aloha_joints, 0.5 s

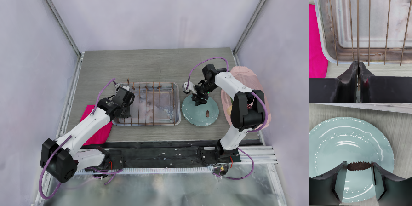R joints 6 100 72 -60 -30 -84, 307 -213 76, -3 50 -87, 100 3 -1, 45. L joints -35 69 53 -48 -15 -28, 227 185 124, 50 -3 -87, -6 -100 0, 2. Camera -154 37 941, 47 -1 -88, -5 -100 -1
[-0.608, 1.205, 0.927, -0.840, -0.270, -0.482, 0.02, 0.113, 1.743, 1.250, -1.039, -0.523, -1.469, 0.52]

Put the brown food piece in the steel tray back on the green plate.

[-0.608, 1.205, 0.927, -0.840, -0.270, -0.482, 0.00, 0.080, 1.754, 1.127, -0.929, -0.528, -1.522, 0.50]
